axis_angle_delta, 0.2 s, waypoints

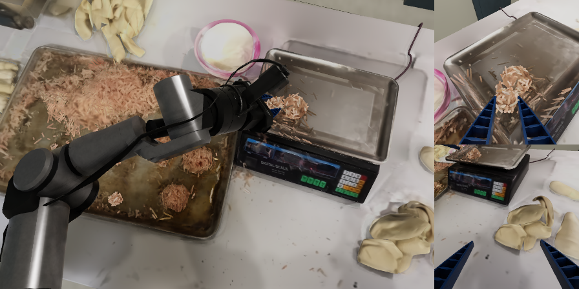R 239 -408 142, 74 33 -58, 37 -93 -5, 101. L 561 -50 151, 57 -55 -61, -69 -72 0, 30. Camera 204 -11 820, 32 8 -94, 25 -97 0

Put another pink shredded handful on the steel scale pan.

left position: -0.1 -0.1 -0.8; rotation: -0.33 0.43 -0.84 0.2; gripper: 2.8
